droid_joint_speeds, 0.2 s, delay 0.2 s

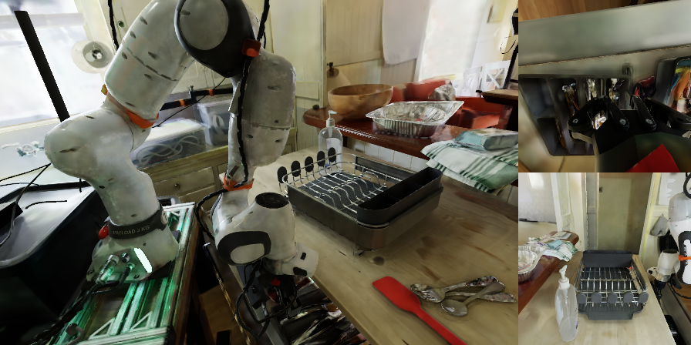R joints -10 47 -11 -149 -26 200 -7, 332 -98 -130, 3 0 -100, -23 97 0, 37. Camera 274 -554 494, 6 90 -43, 99 -12 -11

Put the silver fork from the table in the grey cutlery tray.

[-0.56, -0.69, 0.12, -0.25, -0.47, -0.39, -0.04, 0.57]
